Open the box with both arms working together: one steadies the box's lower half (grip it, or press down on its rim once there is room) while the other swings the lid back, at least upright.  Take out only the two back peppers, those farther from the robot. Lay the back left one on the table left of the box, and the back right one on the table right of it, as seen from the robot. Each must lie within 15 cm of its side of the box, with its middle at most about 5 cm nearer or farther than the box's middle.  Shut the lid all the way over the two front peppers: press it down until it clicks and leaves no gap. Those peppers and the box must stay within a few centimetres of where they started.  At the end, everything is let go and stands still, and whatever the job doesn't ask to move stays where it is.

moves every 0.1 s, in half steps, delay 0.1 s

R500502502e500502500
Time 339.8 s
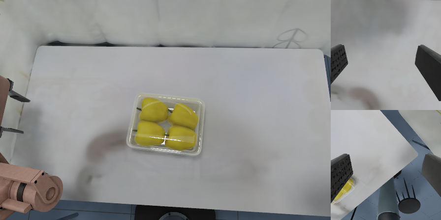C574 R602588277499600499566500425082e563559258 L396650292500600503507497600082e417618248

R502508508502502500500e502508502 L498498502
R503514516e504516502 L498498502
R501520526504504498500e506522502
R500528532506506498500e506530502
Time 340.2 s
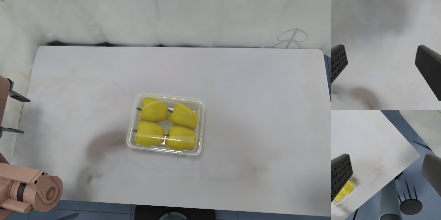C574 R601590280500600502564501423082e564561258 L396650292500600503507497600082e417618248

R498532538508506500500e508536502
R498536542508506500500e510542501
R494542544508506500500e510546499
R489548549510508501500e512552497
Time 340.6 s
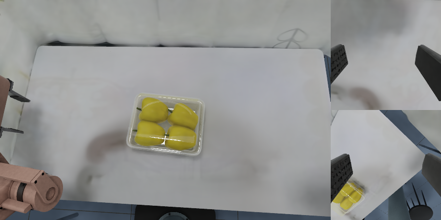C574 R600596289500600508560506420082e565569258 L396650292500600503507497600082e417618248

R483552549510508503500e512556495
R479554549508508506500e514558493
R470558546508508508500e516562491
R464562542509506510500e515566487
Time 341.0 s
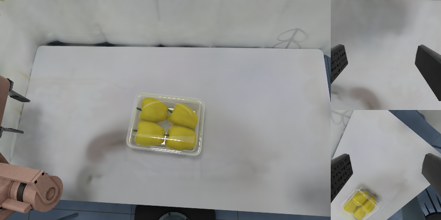C574 R596605298498599515554513417082e567578257 L396650292500600503507497600082e417618248

R456564536509508512500e515568485
R448566531507508516500e515568481
R441570523503506518500e517568477
R437570513501506520500e517568475
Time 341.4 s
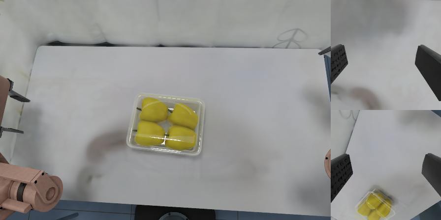C574 R583619307488597521544524414082e570594253 L396650292500600503507497600082e417618248

R430570502499506522500e516568471
R425568490495506524500e516568467
R423566480491506527500e516564465
R422562470489506527500e516562463
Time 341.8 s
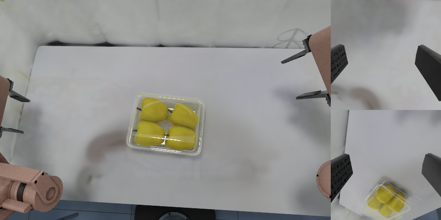C574 R569631306474594520535529411082e573606248 L396650292500600503507497600082e417618248

R422558460487506527500e514560459
R423552452486504529500e514558459
R427546446484504529500e514552459
R431540442481506525500e514548459
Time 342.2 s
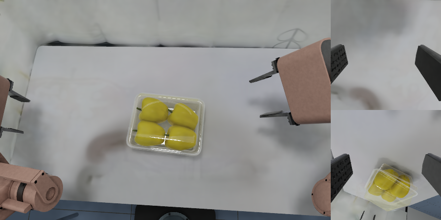C574 R550642296454588511524524406082e576618239 L396650292500600503507497600082e417618248

R435532439479504525500e512544459
R442526437479502523500e512538461
R449522439479504521500e512536463
R457516442479502519500e510532465
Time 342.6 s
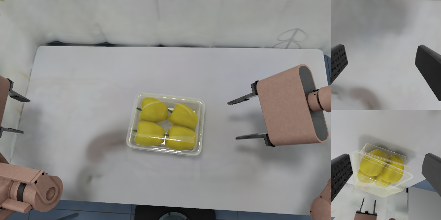C574 R537647283440580500517512402082e578626232 L396650292500600503507497600082e417618248

R463512448481502517500e508526470
R470508456485502515500e506522472
R478506463489502511500e507518478
R485504475490502509500e505512484
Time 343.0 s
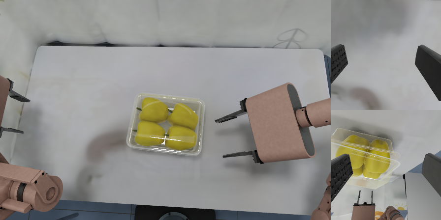C574 R530649273432573491515502401082e580631227 L396650292500600503507497600082e417618248

R491502486494500506500e504508492
R498500496e502504496
hold
hold
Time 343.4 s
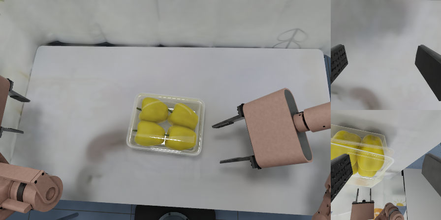C574 R529649271430571489515500401082e580632225 L396650292500600503507497600082e417618248

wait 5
L504500504e498500500
L517498517504502498500e498500500
L536498532508504494500e498500502
L556498543510506491500e496500502
L577498548511508487500e494502502
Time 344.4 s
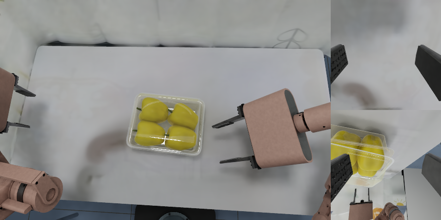C574 R529649271430571489515500401082e580632225 L402650297504600507507493599082e417618248

L595496545509510485500e494502502
L612496536505510482500e494500502
L625498523503510478500e494502502
L632498505499510478500e496504500
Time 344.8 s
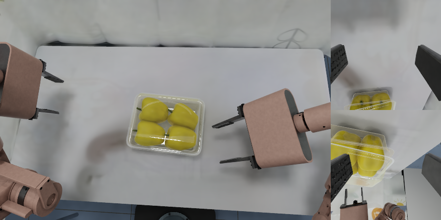C574 R529649271430571489515500401082e580632225 L427649306519597512510486598082e415618249

L633500485493510478500e496502502
L627500469489510479500e496502502
L616500458485508481500e496502500
L599500451483506483500e496500502
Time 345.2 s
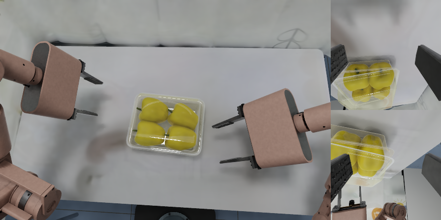C574 R529649271430571489515500401082e580632225 L454649301535594503513492599082e415619249

L579500452485506487500e496502500
L556500461487506491500e498502500
L531500474492504494500e500500500
L511500489e500500500
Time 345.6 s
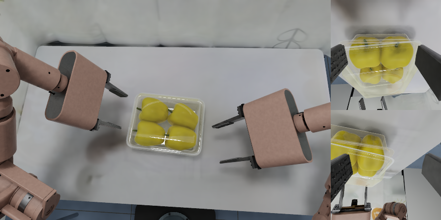C574 R529649271430571489515500401082e580632225 L467648293542591493516500599082e414619249

hold
hold
hold
hold
R496510500500500500485 L498510500500500500486
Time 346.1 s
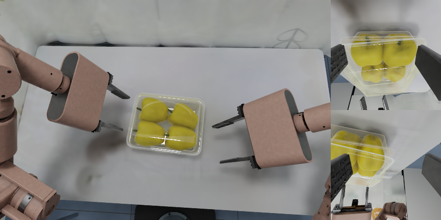C574 R529649271430571489515500401082e580632224 L467648292542590493516500599082e414620249

R492520500500502500485 L496520498500498500486
R490522499500502500477 L496522496500498500481
R490522499500500500481 L498524496500498500485e464510498
R490524499500500500477e509508489 L498524496500498500481e456510500
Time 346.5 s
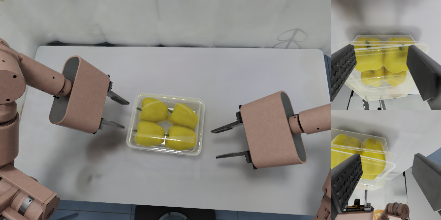C574 R528653272430571490514500401054e580634222 L467653292543590493514500599057e412622247

R490524499500500500481e509508487 L492524496500500502484
R490524501500500498476 L494524496500500502480
R490522501500500500481 L496524496500498500484
R490522499500500500480 L496524496500498500480e474510493
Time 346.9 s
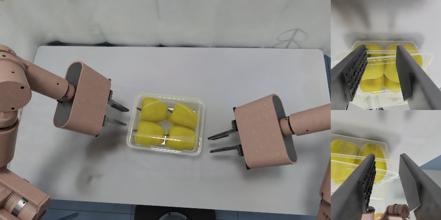C574 R526658272430571491513500401022e581635220 L466658291542591494514501599029e406624246

R488522499500502500485 L496524496500498500484e470508496
R484516501500500500491 L494524496500500500480
R482510501498500500495 L496524496500500500484
R480506503 L498514496
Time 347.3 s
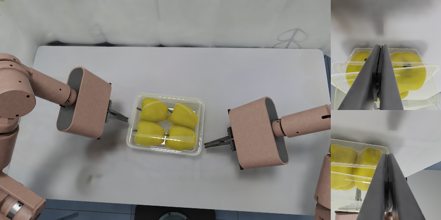C574 R523662272430571491513500401000e579636218 L465662291542590494513500599000e403626245

R480504503 L498504498
R488502501
R496496500 Le484494507
R500494500e512500503 Le482494507
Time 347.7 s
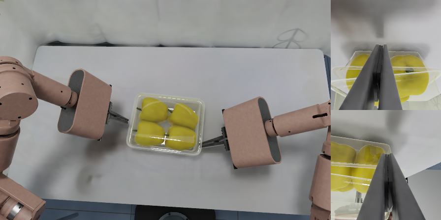C574 R520662272430571491513499401000e578636218 L465663290542590494513501599000e402626244

R500488502e514498505
R502486504
R500486504
R500488502
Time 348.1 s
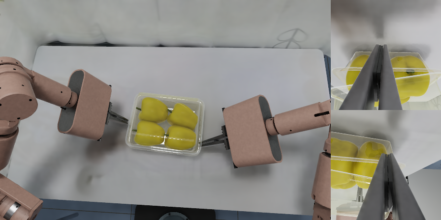C574 R520660273430571491512499401000e579635220 L465663290542591494513501599000e401626245

R500488502
R500488502
R500492500
R500482504 L516490497e499490510
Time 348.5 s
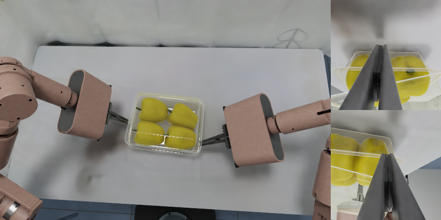C574 R520658273430571490513499401000e579634221 L465663290542591494513501599000e400626245

R500468508 L532478496e509484516
R500478508 L520484499
R500494504 L504496500
hold
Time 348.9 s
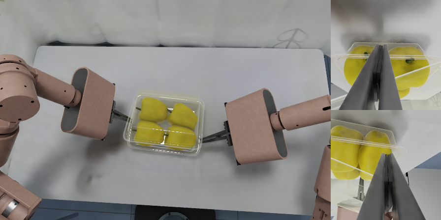C574 R520654274430571491513499401000e579633223 L468661290542591495512500599000e401624247

hold
L502502500
L502504502
L502504502
L502504502
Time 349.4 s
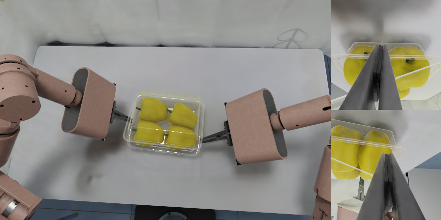C574 R520654274430571491513499401000e579633223 L468661290542591495512500599000e401624247

L504504502
L504504502e490494507
L502504502500502500500e488492509
L500500500500500500500
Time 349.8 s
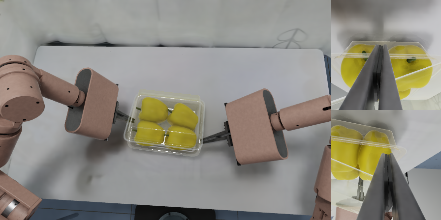C574 R520654274430571490513499401000e579633223 L470662290542590494513500599000e401624247

L500500500
hold
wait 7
L500502500500504500500
hold
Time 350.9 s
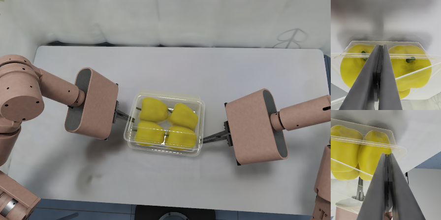C574 R520654274430571490513499401000e579633223 L470662290542590494514500599000e400623247

hold
hold
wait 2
R503486520500508500500
R506474542502516500500
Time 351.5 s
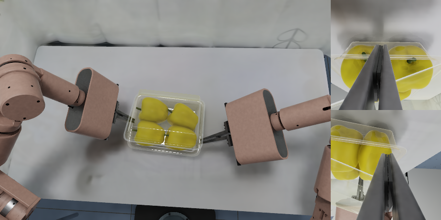C574 R520653275430571492511499401000e579632224 L470662290542590494514500599000e400623247

R507470548502520500500
R507468548500520500500
R505468548500520500500
R505468550500520500500
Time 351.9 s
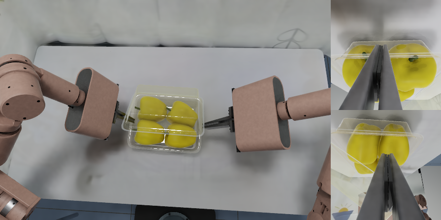C574 R522647284430571501497499400000e578630227 L470662290542590494514500599000e400623247

R507468548502518500500e509484520
R509468548502518500500e511486519
R511470547502518500500
R509470548500520500500
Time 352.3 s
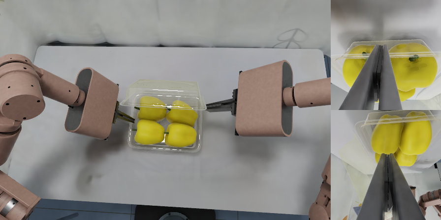C574 R523640295431571513481500402000e577626231 L470662290542590494514500599000e400623247

R506470546500520500500
R507468548500520500500
R509468548500520500500e507482520
R509468548502518500500e509482520
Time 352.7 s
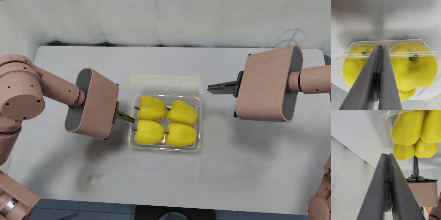C574 R525634304433571522468499405000e576623235 L470662290542590494514500599000e400623247

R509470548502518498500
R507470548500520498500
R503468526500510500500
R500470506e513486515
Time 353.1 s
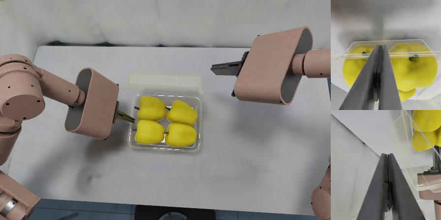C574 R526627314437571532455500411000e577618239 L470662290542590494514500599000e400623247

R500472502500500500540e517486515
R502472502502500498540
R502482500502500500540
R502494500500500500540
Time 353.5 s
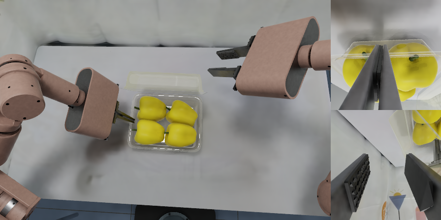C574 R526622314437571532455500411048e578616241 L470662290542590494514500599000e400623247

R500500500500500500527
R500502500500500500508
hold
hold
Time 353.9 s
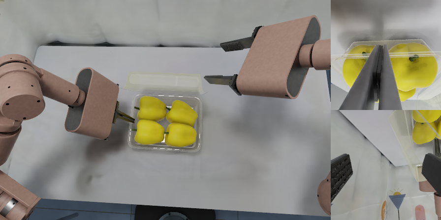C574 R526622314437571532455500411082e578615242 L470662290542590494514500599000e400623247

hold
R504502496500498500481 L500502500
R506504492500498500481 L502504500
R506504492500498500473
R506506492500496500478 L502502500
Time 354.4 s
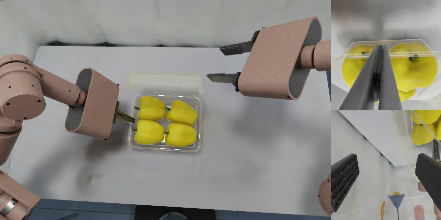C574 R527622313437571531456500410053e579616241 L470662290542590494514500599000e400623247

R505506490500496500471
R505506490500496500477
R505508490500496500475e518506497
R505506490500498500480e520506497 Le490494507
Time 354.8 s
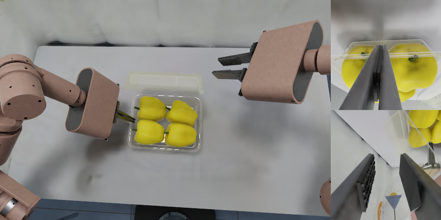C574 R528623311436571529459500409014e580617241 L470662290542590494514500599000e400623248

R505510486500496500487 Le490494507
R503512484500492500493
R501514480498492500500
R501516478498494500500
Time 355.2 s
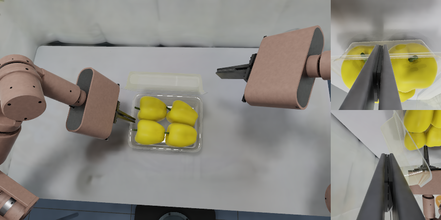C574 R528625308435571527462500407000e583619240 L470662290542590494514500599000e399623248

R499516478500492500500
R499516480500492500500
R499516478500494500500
R499516478500494500500
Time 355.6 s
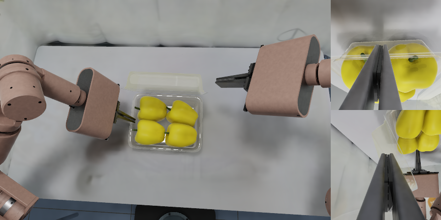C574 R528628304433571523467500406000e584621238 L470662290542590494514500599000e399623248

R499516478500492500500
R499516478500492500500
R499516478500492500500
R497516478500492500500
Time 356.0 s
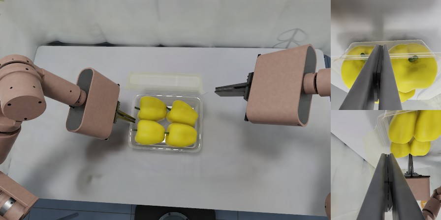C574 R528631299432571520473500404000e585623235 L470662290542590494514500599000e399623248

R497516478498492500500
R499516480498492498500
R499510488
R493508490500498500500e512506493 Le492494506
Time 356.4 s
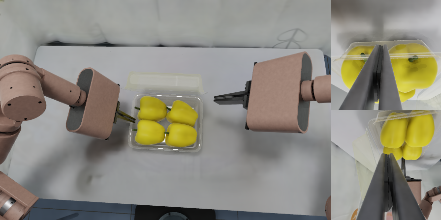C574 R528634295432571515478500402000e586625234 L470662290542590494514500599000e398623248

R489508489500496500500e510508491 Le492494506
R493508490
R490506495
R486504499
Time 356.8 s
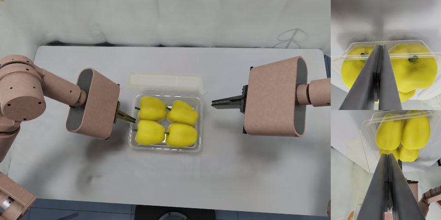C574 R526636293431571514480499402000e586626233 L470662290543590494514500599000e398623248

R486504499
R488504499
R490502501
R490500501
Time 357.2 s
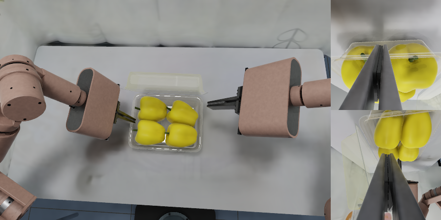C574 R523636293431571514480500402000e585626232 L470662290543590494514500599000e398622248

R490500501
R492502500
R492500500
R492500500
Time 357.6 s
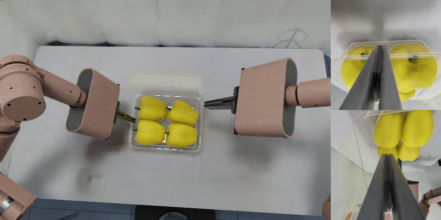C574 R522636293431571514480500402000e584626232 L470662290543590494514500599000e398622248

R494500500e510500499
R496502500e512500501
R498502500
R496500500
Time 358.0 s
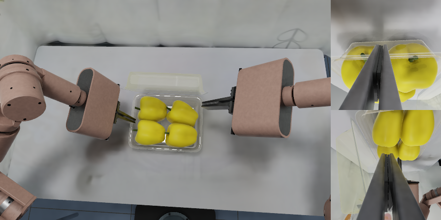C574 R520637293431571514480500402000e585626232 L470662290543590494514500599000e398622248

R494500500
R494502500
R494502500
R494500500
